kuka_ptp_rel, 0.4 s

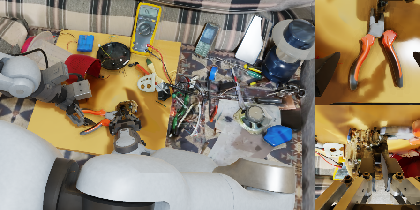R joints -31 45 -61 100 -120 -5 -45, 437 -83 48, 77 27 -58, -35 94 -2, 12. L joints -13 -56 92 -97 -73 21 -8, 418 10 59, 21 -45 -87, -91 -41 -1, 97. Camera -125 -290 1121, 49 8 -87, 17 -99 0

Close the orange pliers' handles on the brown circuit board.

R: PTP_REL {A1 -0.10, A2 0.09, A3 -0.06, A4 -0.37, A5 -0.07, A6 -0.25, A7 0.18}
R: GRIP(0.0)
L: PTP_REL {A1 0.47, A2 2.31, A3 2.27, A4 0.22, A5 3.42, A6 -2.78, A7 2.13}
L: GRIP(98.3)
